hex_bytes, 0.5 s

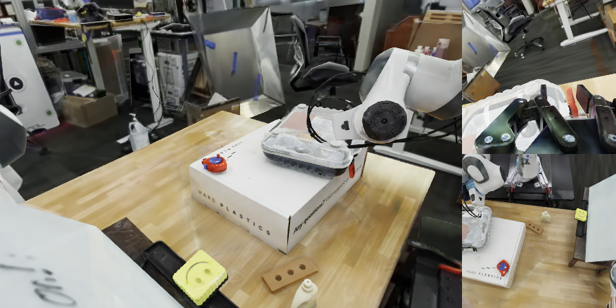R 372 342 771, 33 38 86, 76 43 -48, 41. Camera 538, -1 50 87, 100 3 0

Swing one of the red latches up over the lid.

8487BD82488474E7594BB
